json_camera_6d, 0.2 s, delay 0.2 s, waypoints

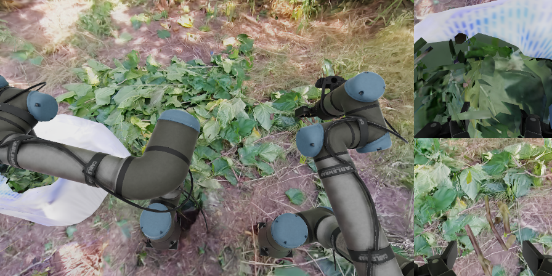R 399 -80 816, 5 13 99, 100 5 -6, 88. L -589 100 735, -11 78 62, -95 -27 17, 60. Camera 1015, 1 -57 -82
{"right": {"position": [0.399, -0.080, 0.816], "rotation": [0.055, -0.990, 0.127, 0.997, 0.048, -0.060], "gripper": 0.088}, "left": {"position": [-0.589, 0.100, 0.735], "rotation": [-0.301, 0.565, -0.768, -0.948, -0.267, 0.175], "gripper": 0.060}}

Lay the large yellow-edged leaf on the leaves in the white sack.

{"right": {"position": [0.399, -0.080, 0.816], "rotation": [0.055, -0.990, 0.127, 0.997, 0.048, -0.060], "gripper": 0.088}, "left": {"position": [-0.588, 0.087, 0.724], "rotation": [-0.308, 0.562, -0.768, -0.945, -0.273, 0.179], "gripper": 0.060}}
